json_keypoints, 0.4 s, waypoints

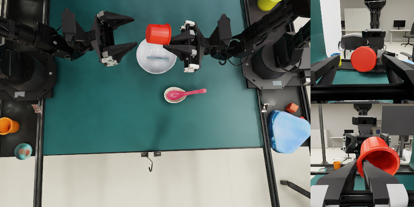R 2 -59 228, 1 94 33, 100 -1 0, 6. L 27 41 261, 10 -96 28, -100 -10 1, 68. Camera -276 -12 764, 19 -1 -98, -5 -100 0
{"right": {"points": [1.1, -172.4, 187.6, -11.0, -59.2, 227.6, 14.7, -59.3, 227.6]}, "left": {"points": [15.1, 155.7, 227.1, -17.1, 36.9, 261.2, 70.1, 45.3, 260.1]}}

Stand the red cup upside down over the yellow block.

{"right": {"points": [1.1, -172.4, 187.7, -8.1, -59.2, 227.8, 11.9, -59.3, 227.7]}, "left": {"points": [20.2, 99.7, 209.8, -16.0, -18.4, 242.2, 71.5, -13.0, 241.3]}}
